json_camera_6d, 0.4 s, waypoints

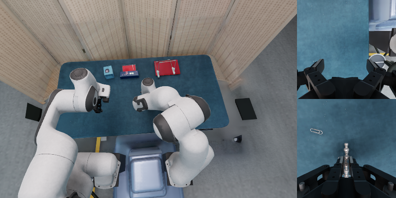R -5 28 1191, 0 40 91, -18 90 -40, 10. L -281 29 893, -1 40 92, -1 92 -40, 85. Camera 1149, 2 -39 -92
{"right": {"position": [-0.005, 0.028, 1.191], "rotation": [0.984, 0.167, -0.069, -0.181, 0.899, -0.398], "gripper": 0.010}, "left": {"position": [-0.281, 0.029, 0.893], "rotation": [1.000, 0.015, 0.001, -0.013, 0.917, -0.399], "gripper": 0.085}}

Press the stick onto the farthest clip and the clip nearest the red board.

{"right": {"position": [-0.007, 0.031, 1.211], "rotation": [0.983, 0.172, -0.061, -0.182, 0.902, -0.391], "gripper": 0.000}, "left": {"position": [-0.281, 0.029, 0.893], "rotation": [1.000, 0.015, 0.001, -0.013, 0.917, -0.399], "gripper": 0.085}}
